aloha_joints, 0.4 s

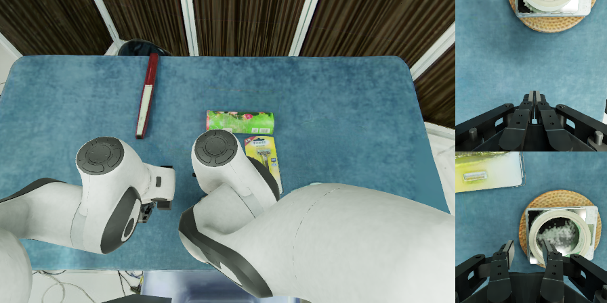R joints 23 8 14 -145 -7 154 84, 368 34 87, 3 0 -100, -100 -8 -3, 38. L joints -3 -14 -6 -170 -3 155 33, 321 207 98, -1 1 -100, -99 -11 1, 1. Camera 183 3 829, 38 3 -92, 10 -99 1
[-0.055, -0.246, -0.100, -2.958, -0.049, 2.708, 0.574, 0.02, 0.407, 0.140, 0.243, -2.535, -0.130, 2.690, 1.462, 0.45]

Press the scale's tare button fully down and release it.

[-0.055, -0.246, -0.100, -2.958, -0.048, 2.708, 0.574, 0.00, 0.390, 0.132, 0.261, -2.537, -0.075, 2.664, 1.395, 0.45]
